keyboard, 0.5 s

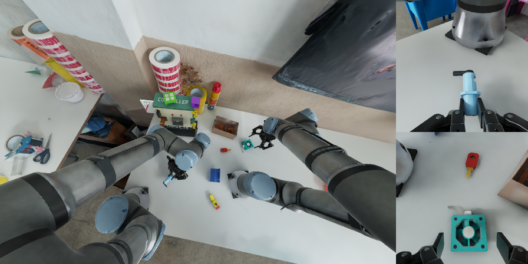R 408 705 231, -47 87 -16, -31 0 95, 76. L -95 719 21, -51 71 -48, -69 -1 72, 21. Camera 762, 7 92 38, 100 -7 0

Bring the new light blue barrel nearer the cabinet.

L> r8 x21
